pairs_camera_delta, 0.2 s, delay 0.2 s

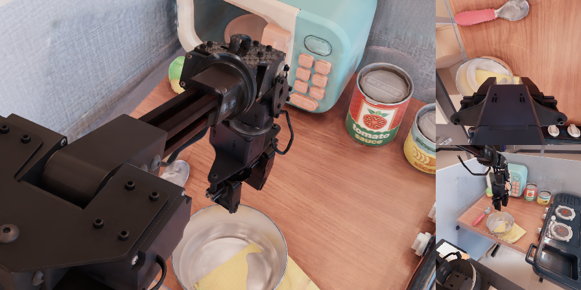R 23 42 617, -8 67 74, 66 -52 55, 37. Camera 613, 0 -59 -81

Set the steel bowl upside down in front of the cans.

position x=+17 y=+7 z=+3 rotation rx=-0.4 ry=-7.8 rz=-8.7 grip=-1
